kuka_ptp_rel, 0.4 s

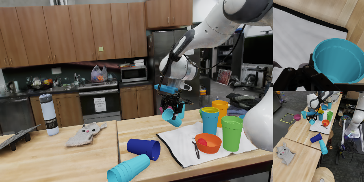R joints -23 13 26 -121 14 130 62, 553 74 121, -7 29 -95, 94 33 3, 73. Camera -207 435 493, 94 -23 -24, -26 -96 -9

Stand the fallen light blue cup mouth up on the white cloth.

PTP_REL {A1 -3.96, A2 10.61, A3 0.96, A4 12.56, A5 6.85, A6 -11.37, A7 -3.81}
GRIP(33.2)
